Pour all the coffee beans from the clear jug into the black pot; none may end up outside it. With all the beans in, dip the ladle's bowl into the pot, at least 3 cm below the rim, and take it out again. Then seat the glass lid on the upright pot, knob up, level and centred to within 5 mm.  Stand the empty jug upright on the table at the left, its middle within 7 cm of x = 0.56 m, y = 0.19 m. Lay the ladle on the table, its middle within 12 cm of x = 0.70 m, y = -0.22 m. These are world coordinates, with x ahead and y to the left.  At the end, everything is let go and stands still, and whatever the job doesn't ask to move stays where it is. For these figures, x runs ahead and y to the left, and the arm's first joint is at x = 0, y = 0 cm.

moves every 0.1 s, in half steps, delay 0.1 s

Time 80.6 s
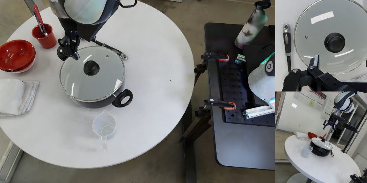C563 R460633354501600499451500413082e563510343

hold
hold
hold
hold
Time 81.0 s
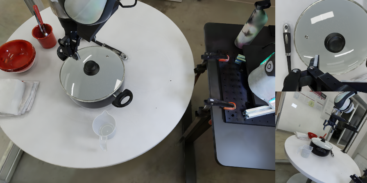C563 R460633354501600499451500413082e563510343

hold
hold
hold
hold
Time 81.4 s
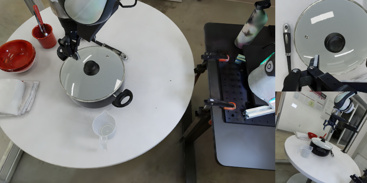C563 R460633354501600499451500413082e563510343

done
